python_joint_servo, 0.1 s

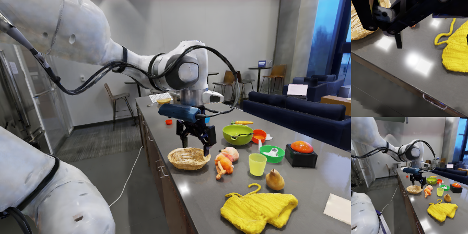R joints -2 -30 -1 -144 -1 112 -2, 375 -20 247, -4 -1 -100, 0 -100 1, 88. Camera -24 -357 552, 65 69 -32, 71 -70 -7
arm.servo_j([-0.029, -0.528, -0.014, -2.514, -0.016, 1.955, -0.038])
arm.gripper.move(0.088)

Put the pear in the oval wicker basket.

arm.servo_j([-0.039, -0.281, -0.089, -2.331, -0.043, 2.020, -0.179])
